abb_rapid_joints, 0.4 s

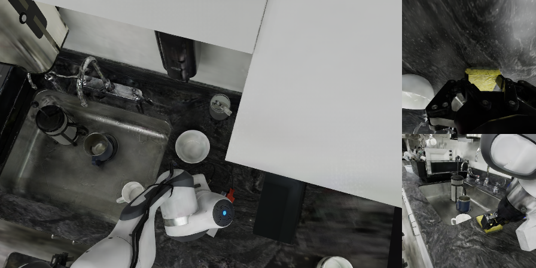R joints -31 27 -2 -118 35 130 -135, 504 -228 14, 12 42 -90, -97 26 0, 62. Camera 367 -343 1283, 28 7 -96, 25 -97 0
MoveAbsJ [-30.6,26.6,-2.5,-117.6,35.0,129.6,-135.1], vmax, fine, tool0;
g_MoveTo 62.0;

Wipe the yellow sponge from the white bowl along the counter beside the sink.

MoveAbsJ [-30.5,27.0,-2.9,-117.0,34.5,129.3,-135.0], vmax, fine, tool0;
g_MoveTo 22.0;
